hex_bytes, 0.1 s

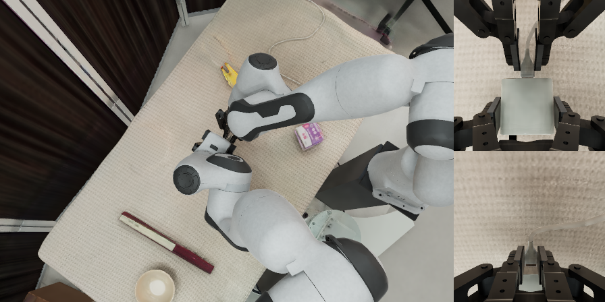R 9 1186 267, -23 90 -36, 85 1 -53, 13. L -21 1195 218, 22 91 35, 85 0 -52, 47. Camera 1279, 0 98 18, 100 0 0

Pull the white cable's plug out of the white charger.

8508027DA80582F80CFF57A57FC7D3800800800EA5
